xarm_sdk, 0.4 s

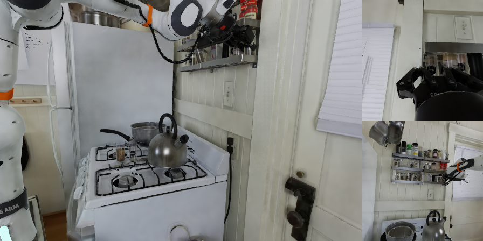R 760 -220 534, 84 -24 -49, 27 96 -2, 43. Camera 67 -654 390, 63 75 -18, 77 -64 2
arm.set_servo_cartesian([760.1, -220.3, 534.2, -177.7, 60.5, 166.3])
arm.set_gripper_position(420)

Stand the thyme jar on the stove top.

arm.set_servo_cartesian([728.5, -209.7, 546.7, -179.4, 64.6, 164.8])
arm.set_gripper_position(32)
